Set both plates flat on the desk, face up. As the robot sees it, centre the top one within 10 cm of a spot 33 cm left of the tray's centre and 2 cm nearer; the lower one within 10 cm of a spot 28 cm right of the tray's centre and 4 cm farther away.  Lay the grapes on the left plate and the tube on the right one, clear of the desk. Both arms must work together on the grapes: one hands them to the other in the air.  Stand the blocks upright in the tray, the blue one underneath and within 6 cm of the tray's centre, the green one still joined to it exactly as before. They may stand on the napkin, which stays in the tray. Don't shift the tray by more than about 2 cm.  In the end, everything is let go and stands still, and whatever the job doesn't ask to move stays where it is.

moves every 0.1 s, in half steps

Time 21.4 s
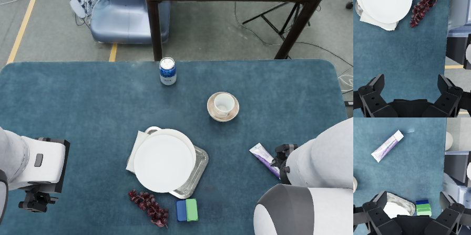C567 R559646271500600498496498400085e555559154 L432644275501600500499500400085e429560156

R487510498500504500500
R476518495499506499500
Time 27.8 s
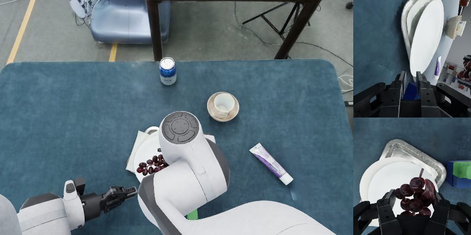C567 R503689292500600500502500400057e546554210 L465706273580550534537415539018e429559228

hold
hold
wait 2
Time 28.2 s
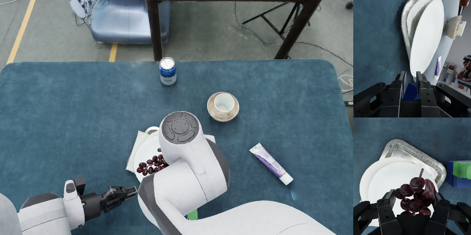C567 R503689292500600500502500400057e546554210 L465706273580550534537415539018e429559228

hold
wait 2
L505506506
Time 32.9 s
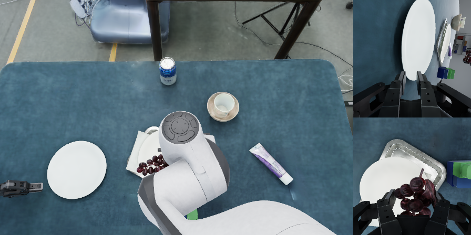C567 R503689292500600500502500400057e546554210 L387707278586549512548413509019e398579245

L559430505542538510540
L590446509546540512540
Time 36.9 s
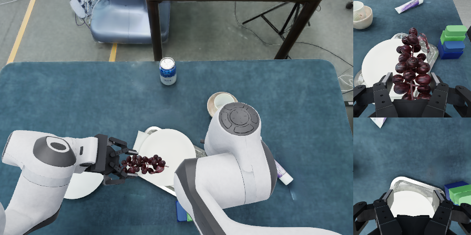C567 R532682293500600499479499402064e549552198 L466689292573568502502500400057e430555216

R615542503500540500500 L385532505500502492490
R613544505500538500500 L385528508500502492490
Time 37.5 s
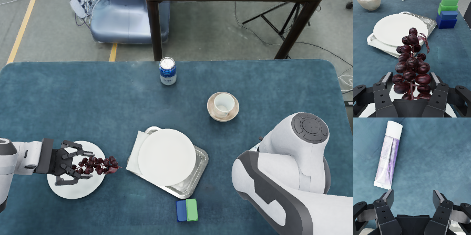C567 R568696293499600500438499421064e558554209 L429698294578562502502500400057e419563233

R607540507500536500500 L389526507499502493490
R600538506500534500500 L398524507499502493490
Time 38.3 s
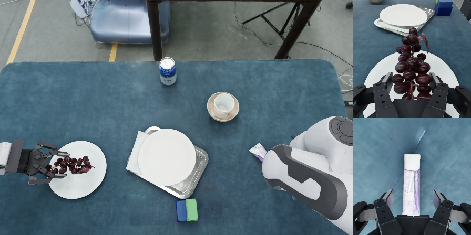C567 R587703294499600500422499437064e565557217 L408703295581559501501500400057e410571242

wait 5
R503510500 L501508499
R504518499500502500500 L501518499
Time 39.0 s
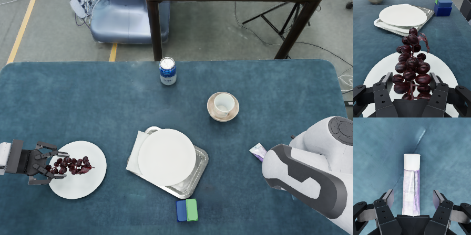C567 R587704294499600499422499438064e566557218 L408704294581559501501500400057e409572242

R506536500 L501538499
R506546500 L501550501
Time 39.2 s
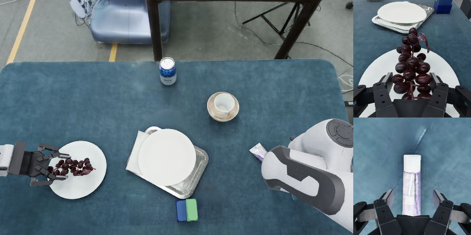C567 R588708294499600499421499438064e568559221 L409708294581559501501500400057e409573244

R504552502 L501546501
R504548502 L500534503
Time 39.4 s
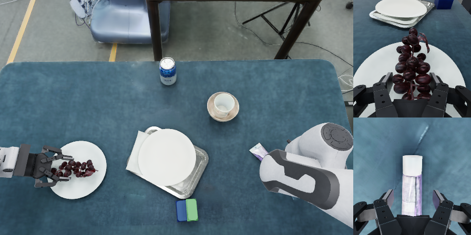C567 R588713294499600499421499438064e570561226 L409712294581559501501500400057e408576247

R503532503 L498518504501498499528
R501520501 L498512504501498499528
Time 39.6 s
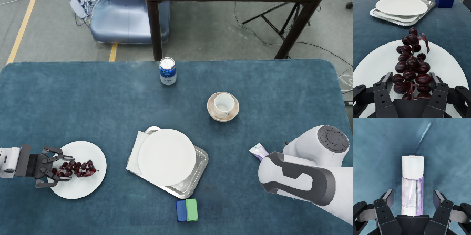C567 R588717294499600499421499438064e571563228 L409714294581559501502500400061e407577248

R501506501500502497460 L499500501501500499528
R500502500500502497460 L499490501500500500521
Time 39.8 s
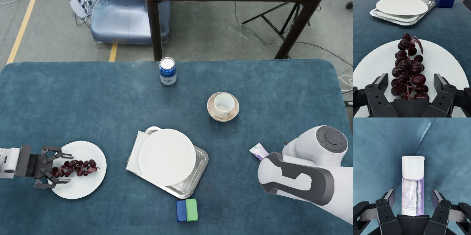C567 R588717294499600499421499439055e571563229 L409714294581558501502500400077e407577247

R499500501501500499460 L493458501500500500512
R500498500500500500460 L487432501
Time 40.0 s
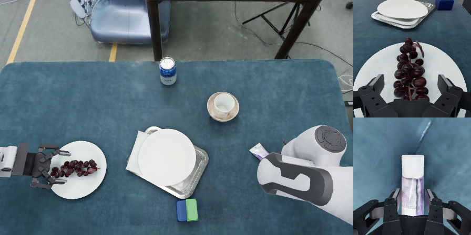C567 R588717294500600500421499439035e571563229 L408709294581558501502500400085e408574245

R503486497500500500460 L503420492500500506500
R502474493500500500470 L525432483500500511500
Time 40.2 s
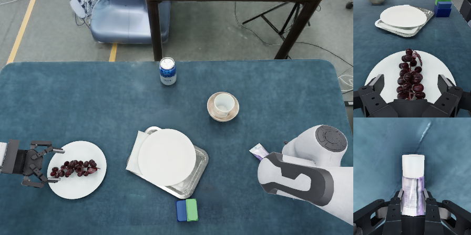C567 R588716294500600499421499439027e571562228 L408700294580560501502500400085e410568238

R508464468500500500473 L576462468498500521500
R514462441500500500473 L605484461497498530500
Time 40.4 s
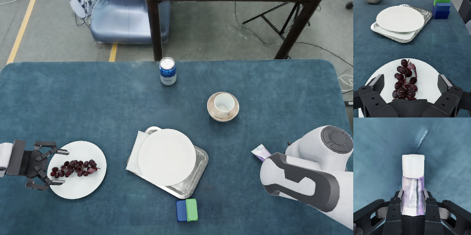C567 R590712290500600499421499439027e569560223 L416696290575566501502499400085e416562229

R527478405500500500473 L624496454499498534500
R532492387 L622496456500496535500
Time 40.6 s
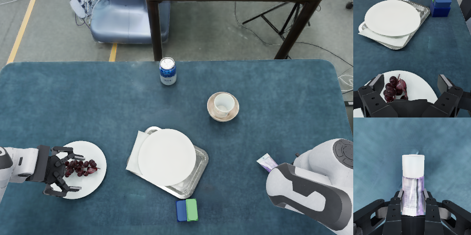C567 R593710280499600498421499439027e568557217 L430695285566575501502499400085e423556218

R530504385 L621496457500496535500
R528504395 L622496456500496535500
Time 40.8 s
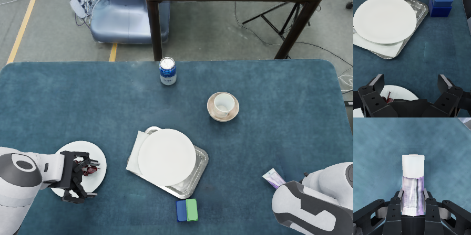C567 R596711267499600499421499439027e568555212 L443695281556583501503499400085e427553207

R520514433 L622496456499498534500
R513524458 L619494458499498534500
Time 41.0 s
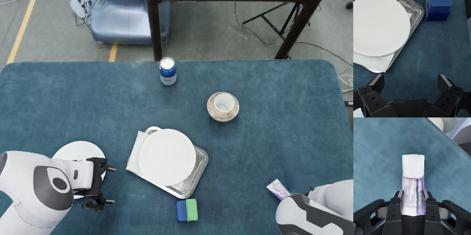C567 R598713260499600499421499439027e568555210 L456694276545589501504499400085e431551199

R505526487 L619494458499496534500
R503522497 L621494457500496535500
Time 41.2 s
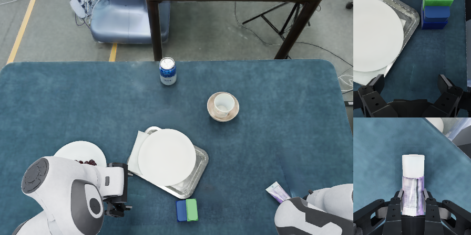C567 R598716259499600499421499439027e570556213 L469693271533594501505499400085e434551193

R503510503501500499531 L619494455500498535500
R501504504501500499531 L619494458499498534500
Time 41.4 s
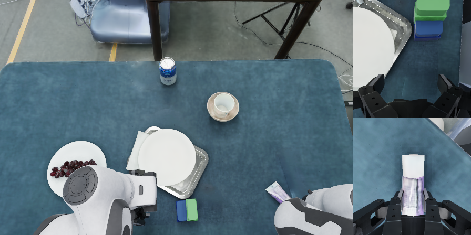C567 R598717259499600499421499439032e571557214 L482693266521598501505499400085e437551190

R501490501501500499531 L612494462500496533500
R500478500500500500521 L611496464500496533500
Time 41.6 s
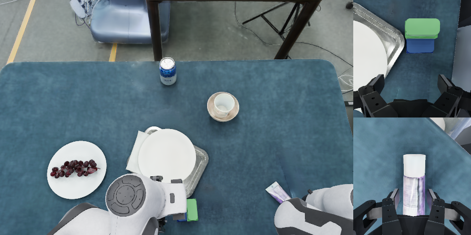C567 R598716260500600500421499439050e570556213 L493692262510599501506500400085e441552190

R491450502500502503512 L582498474499498525500
R486428505 L556498487498498515500
